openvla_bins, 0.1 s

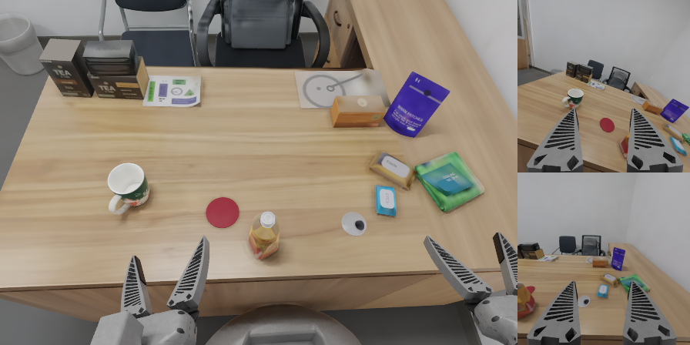R 370 124 564, -6 -63 78, 100 -4 5, 119. L -152 137 534, -8 -63 78, 95 -29 -14, 119. Camera 773, 6 -51 -86

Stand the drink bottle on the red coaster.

128 128 128 128 128 128 253 133 129 131 127 127 132 236
